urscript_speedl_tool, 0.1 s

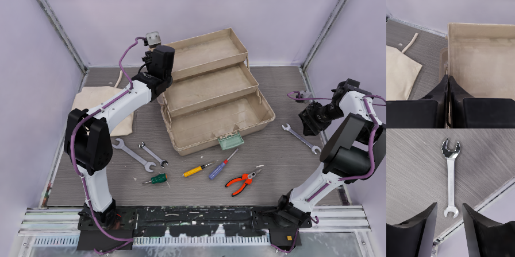R 450 776 436, -24 93 28, 75 0 66, 42. L -157 631 639, -32 33 89, 94 0 34, 3. Camera 864, -1 87 49, 100 1 0

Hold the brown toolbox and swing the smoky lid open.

speedl(in_tool([0.000, 0.000, 0.000, 0.00, 0.00, 0.00]), a=5) # right
rq_move(137) # right
speedl(in_tool([0.026, 0.075, 0.083, -0.31, -0.01, 0.13]), a=5) # left
rq_move(255) # left
